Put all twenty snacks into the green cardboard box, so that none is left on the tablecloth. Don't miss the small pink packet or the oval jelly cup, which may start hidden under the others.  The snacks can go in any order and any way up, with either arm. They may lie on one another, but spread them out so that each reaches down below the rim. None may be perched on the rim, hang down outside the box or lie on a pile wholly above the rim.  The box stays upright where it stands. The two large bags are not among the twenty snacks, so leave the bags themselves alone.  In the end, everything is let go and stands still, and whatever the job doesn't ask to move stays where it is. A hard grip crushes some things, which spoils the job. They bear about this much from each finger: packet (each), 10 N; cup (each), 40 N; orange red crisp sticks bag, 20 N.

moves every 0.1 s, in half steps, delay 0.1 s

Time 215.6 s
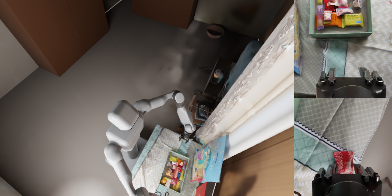C557 R522963244500600500494500400045e485806252 L598934381491598483409498541056e567795445

hold
hold
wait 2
R502478499
R502456499
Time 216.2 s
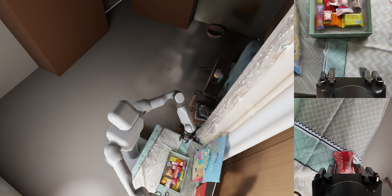C557 R522963244500600500494500400044e485805252 L598934381491598483409498541056e567795445

R502424499
R500406504502502499500
R527412529506506490500
R546428552508510485500
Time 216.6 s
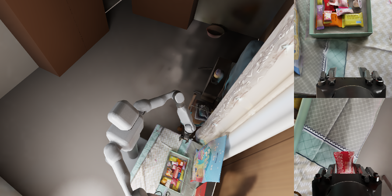C557 R524947245501600501493501400044e481793250 L598934381491598483409498541056e567795445

R529462541506506490500e494468501
R510488515e505486504
R495502498
hold
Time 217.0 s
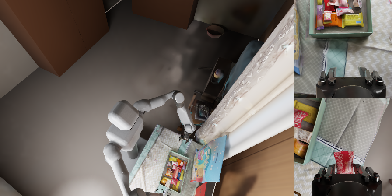C557 R529941250507600504489504401044e479786249 L598934381491598483409498541056e567795445

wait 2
R520490521503506494500
R538482541506512486500
R567484573508512482500
R582492592509512484500
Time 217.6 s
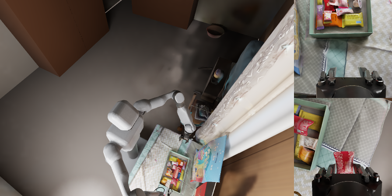C557 R534939256514599505484508402044e479787249 L598934381491598483409498541056e567795445

R593498605509510484500
R589500602509510486500e523544508
R589502602509510486500e524550510
R594500602509512486500
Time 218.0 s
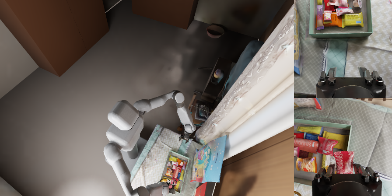C557 R553938276526596509477516404044e484792251 L598934381491598483409498541056e567795445

R594502599508512489500
R593504597508510489500e539558531
R578526578506512490500e529574528
R562548564506514490500
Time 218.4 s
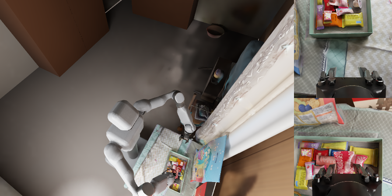C557 R572939296535593512471523407044e492802257 L598934381491598483409498541056e567795445

R533552537503508494500
R516546512503504496500
R509532495e496538505
R504522498e494530501
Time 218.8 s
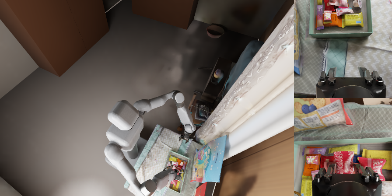C557 R578948303539591513467527410044e496813262 L598934381491598483409498541056e567795445

R501512497500502500512
R500506496498502501512
R501502497498500501509
hold
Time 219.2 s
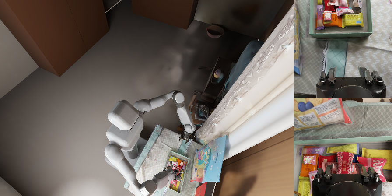C557 R578950303539591512466527410054e495816262 L598934381491598483409498541056e567795445

hold
hold
hold
R501482497
R499466498
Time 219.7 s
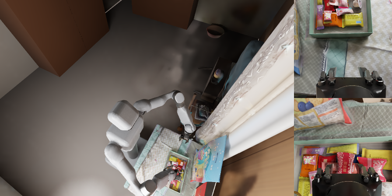C557 R579950303539591512466526410055e495815261 L598934381491598483409498541056e567795445

R484438479
R463424465
R436444432e416462432
R412474418e394480430
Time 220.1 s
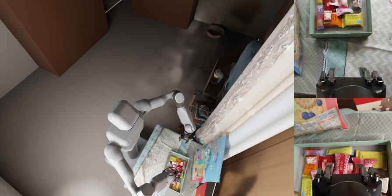C557 R574938296540591512467526410055e488807255 L598934381491598483409498541056e567795445

R400494406
R402494412
R405496408
R403498405e385494464
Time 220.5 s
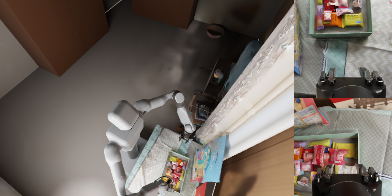C557 R555936277539591512467526410055e467803243 L598934381491598483409498541056e567795445

R406498405e380500471
R406498405
R417496418
R425498424
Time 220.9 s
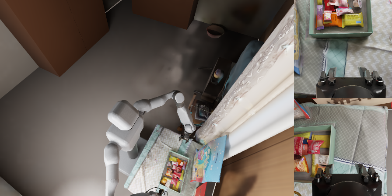C557 R536935258539591512467527409055e445802238 L598934381491598483409498541056e567795445

R449498443
R463500456e457502500
R480498475e470504500
R485500481
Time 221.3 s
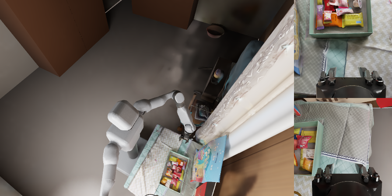C557 R526935247539591512467526409055e435800237 L598934381491598483409498541056e567795445

R493500492
R495500496
hold
hold
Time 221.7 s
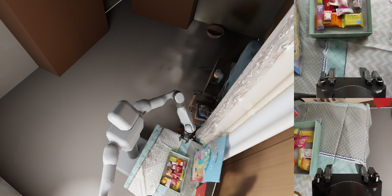C557 R525935246539591512466527410055e433801237 L598934381491598483409498541056e567795445

hold
hold
hold
hold
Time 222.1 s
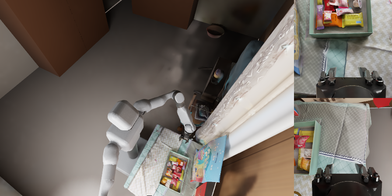C557 R525935246539591512466526410055e433801237 L598934381491598483409498541056e567795445

hold
hold
hold
hold
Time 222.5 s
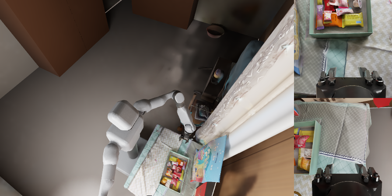C557 R525935246539591512466526410055e433801237 L598934381491598483409498541056e567795445

hold
hold
hold
hold
